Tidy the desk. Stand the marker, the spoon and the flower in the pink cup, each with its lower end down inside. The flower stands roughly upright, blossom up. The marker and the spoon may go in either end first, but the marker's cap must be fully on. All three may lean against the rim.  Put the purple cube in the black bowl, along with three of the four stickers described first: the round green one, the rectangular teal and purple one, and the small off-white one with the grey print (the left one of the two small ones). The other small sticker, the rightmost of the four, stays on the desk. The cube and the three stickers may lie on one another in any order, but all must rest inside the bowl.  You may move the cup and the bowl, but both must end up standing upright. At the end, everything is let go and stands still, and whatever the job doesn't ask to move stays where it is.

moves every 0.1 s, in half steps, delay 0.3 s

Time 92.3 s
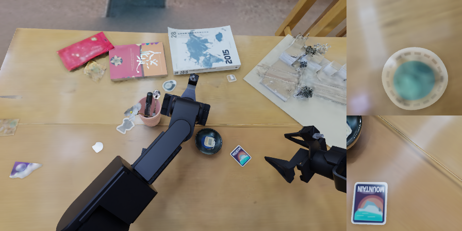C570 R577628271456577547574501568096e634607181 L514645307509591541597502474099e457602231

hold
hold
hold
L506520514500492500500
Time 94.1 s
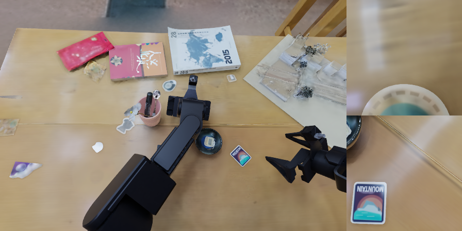C570 R577627271456577547574501567096e634607181 L517657313505590543599501488094e468602233

L497516486496500501490
L497514489497500503490
L496514490497498503490
L492514491499498501490
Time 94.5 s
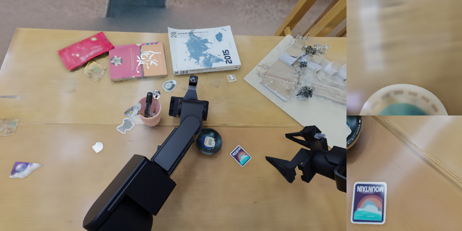C570 R577627271456577547574501567096e634607181 L517657313505590544599501487081e468603233

L492512491499500501490
L493512493497500503490
L492510494497500503490
L490510496499500501490
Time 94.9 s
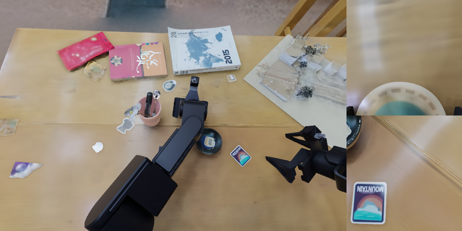C570 R577627271456577547574501567096e634607181 L518657312506590544599500488066e469603232

L492508494499500501495
L490510496499500501495
L490508496499500501495
L490510496499500501505
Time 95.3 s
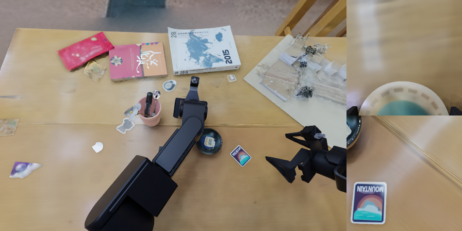C570 R577627271456577547574501567096e634607181 L519657312506590544599500488063e469603232

L492510494
L490510496
L490510496
L493502499
L496494504
L498488510
L501480516
L504462521
L503444525
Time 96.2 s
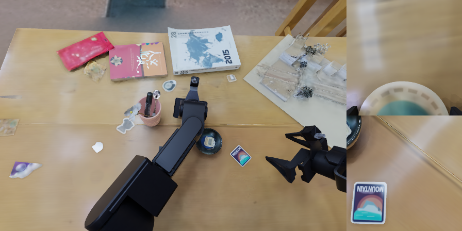C570 R577627271456577547574501567096e634607181 L519657312505590543599500487063e469603232

L510422524506502500500
L520402520510506499500
L528390503514514500500
L524394485514518500500
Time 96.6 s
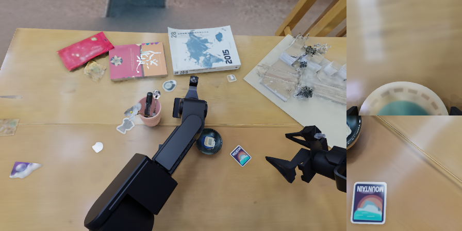C570 R577627271456577547574501567096e634607181 L518656311504593537599500489063e468602233

L533416456513524499500
L544436434511530497500
L553466411507532499500
L550480406507532499500e472510483
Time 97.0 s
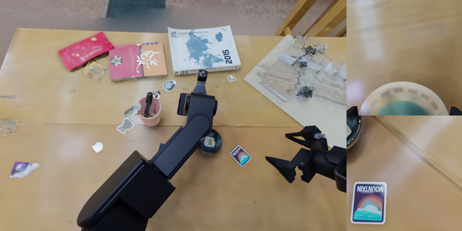C570 R577627271456577547574501567096e634607181 L522642307507592538598500481063e465601234

L542484425507528499500e475502491
L532488444507524499500
L522502465507516499500
L514516475506512500500
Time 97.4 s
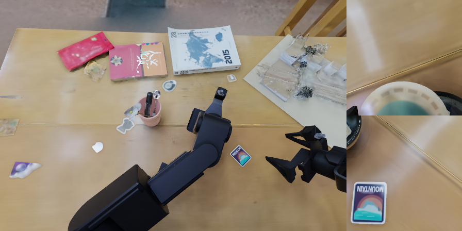C570 R577627271456577547574501567096e634607181 L531638289515592537593500463063e461604229

L504524487504506501500
L500526497e491496503
L497528503e491494506
L491528508
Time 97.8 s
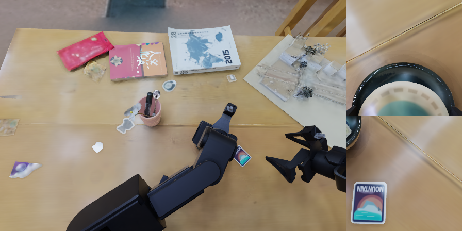C570 R577627271456577547574501567096e634607181 L535642281519591536589499455063e460606227

L490510513
L496502504
L499494504
L499492507
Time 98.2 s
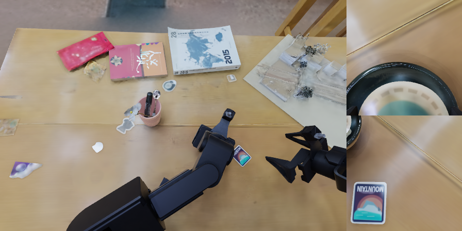C570 R577627271456577547574501567096e634607181 L536648281519591537589500454063e460607226

L499492507
L499492507
L499492507
L499490507
L500490506
L501492507
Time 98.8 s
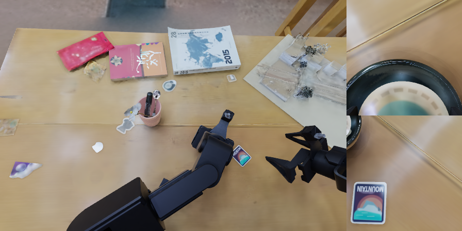C570 R577627271456577547574501567096e634607181 L535649281519591537589500454063e460607226

L500494506
L500496503
hold
hold
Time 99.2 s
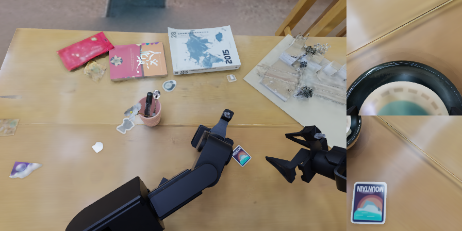C570 R577627271456577547574501567096e634607181 L535648281519591537589501454063e459607226

hold
L500500500500502500514
L500502500500502500514
R485516487492500491500 L494472500501498499510
R471532473483500483500 L490442498
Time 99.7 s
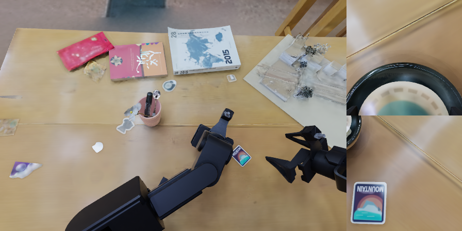C570 R577627271456577547574501567096e634607181 L535648281519591537589501454064e459606226

R442550464478496480500 L453428490513486496525
R421560465476494481500 L414432484520474495525
R428560487485494490500e470516538 L387460459516470493515e410506445
R448556509494496497500e483506539 L380474452516466493500e410508431
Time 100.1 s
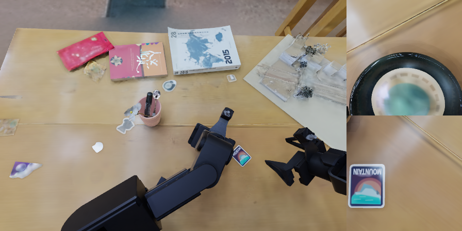C570 R577632267466585540575499566096e633608182 L532642281517591538590502456080e456605226

R477554514496498496500 L384470454518468493500
R490546513 L387470454516468490500
R490524513 L400474461514470492500
R486510508e501496521 L411476469513474496500
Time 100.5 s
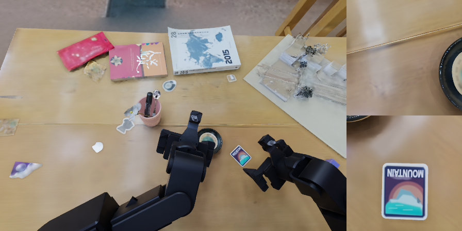C570 R566643264470590532574501568096e628611186 L509633276508584554598505479099e441605218

R484502507e504494521 L442484475509482494500
R489502503 L455488483507486496500
R499502504 L477496488503492497500
R497500506 L490500493
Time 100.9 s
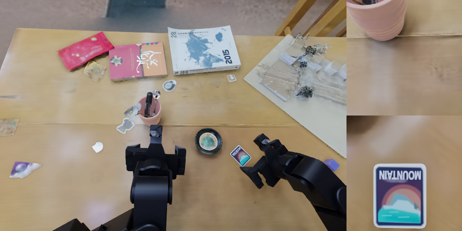C570 R566647265471591531575501567096e628611187 L490628270499578563600502499099e429605207

R497500506 L497502497
L496502496
L496502496
L496502496
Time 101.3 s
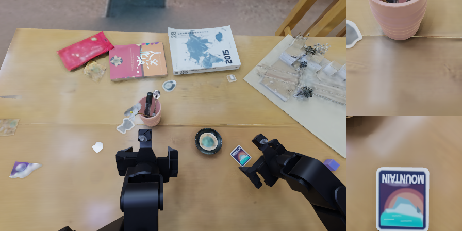C570 R565647265471591531574500567096e628611188 L487627269497576564600501503099e427605203

hold
hold
hold
hold
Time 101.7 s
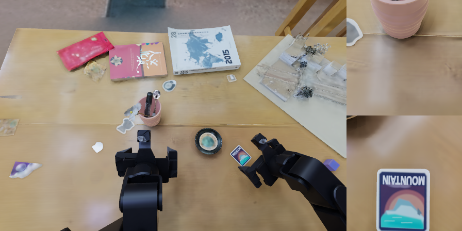C570 R565647265471591531574501567096e628611189 L486627268497577564600501503099e427605203

hold
R491516511499500499495
R484532524499500499495
R480538525499502501492
R477536517499502501495
R480530505
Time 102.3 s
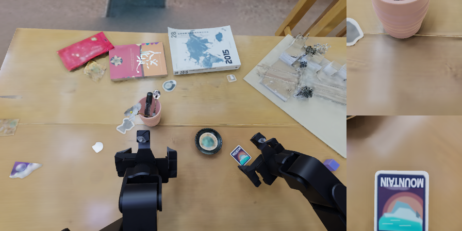C570 R565649267472591531574500567093e628611190 L486627268497577564600501504099e427605202

R484524501
R489518497
R489520491
R489520489
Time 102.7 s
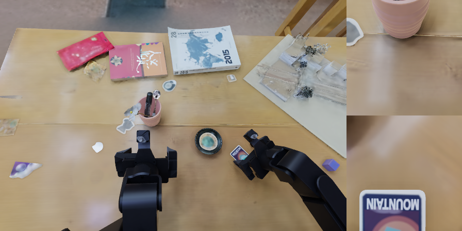C570 R564655270472591530575501567087e625612193 L486627268497577564600501504099e427605202

R489520486
R489518486499498501495
R487516484497498500495
R490516484497500500490
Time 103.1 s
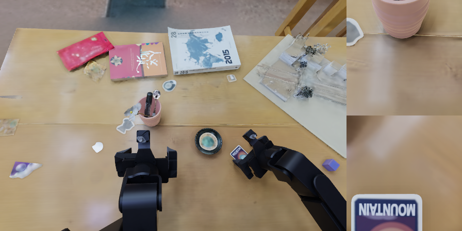C570 R564657271472590532575500566087e625612193 L486627268497577564600501504099e427605202

R492516486497500500490
R493516484496500499490
R494516486496502499490
R493514487497502500490
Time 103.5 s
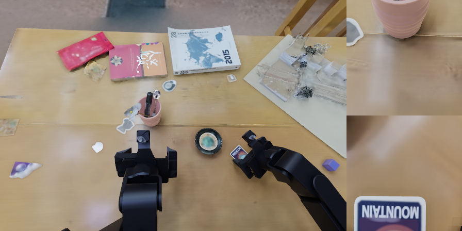C570 R563657270471590532574500568078e625612192 L486627268497577564600501504099e427605202

R494514489497500500490
R497516489497500500490
R497516489496500499490
R499516487496502499490
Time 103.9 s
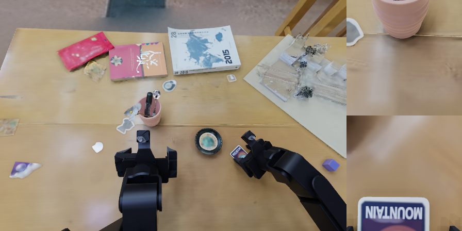C570 R563657270471590532574500567064e625612192 L486627268497577564600501504099e427605202

R496512487497500500490
R497512486496500499490
R497512486496500499490
R496510487496498499495
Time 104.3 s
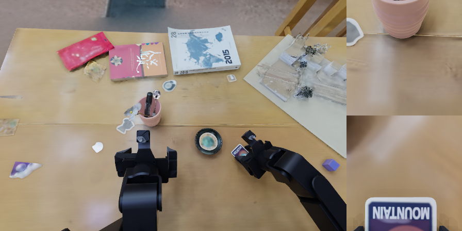C570 R563657270471590533574500567050e625612192 L486627268497577564600501504099e427605202

R496510487496498499495
R496510487496500499495
R496504493496500499505
R493496499
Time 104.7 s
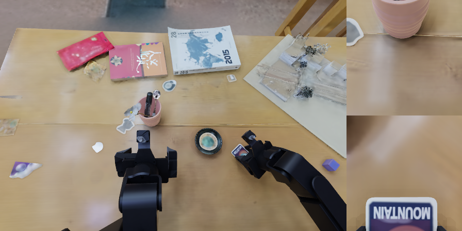C570 R563657270471590533574500567048e625612192 L486627268497577564600501504099e427605202

R490488507
R489482514
R487466515
R484450521
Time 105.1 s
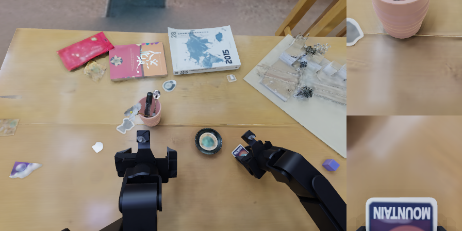C570 R563657270473591531574500567048e624612193 L486627268497577564600501504099e427605202

R476428527506498506500
R466414528507498507500
R449406528510496507500
R435406528510494507500e484490558
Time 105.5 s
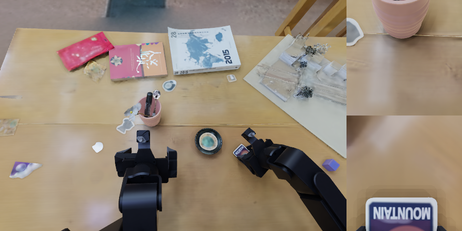C570 R563654270475593527574501567048e624612195 L486627268497577564600501504099e427605202

R406426530508490509500e465492573
R388452531508486503500
R389480524504488504500
R404498522503490503500e444498557
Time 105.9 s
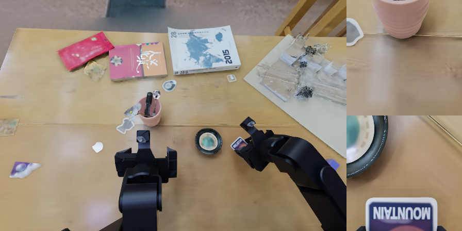C570 R556641274473592528574501567048e620611203 L486627268497577564600501504099e427605202

R445514521e474490542
R464520518
R477528511501498501500
R479530507
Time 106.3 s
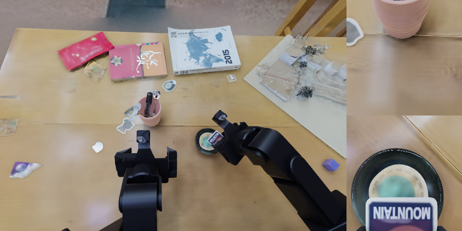C570 R536639278470591527568501573048e610611214 L486627268497577564600501504099e427605202

R490532504
R491530503e501496507
R492516500e501494510
R497504500
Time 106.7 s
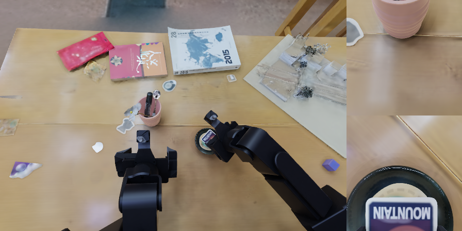C570 R534645280469591528568501573048e609611216 L486627268497577564600501504099e427605202

R501492507
R501490507
R500490506
R500490506
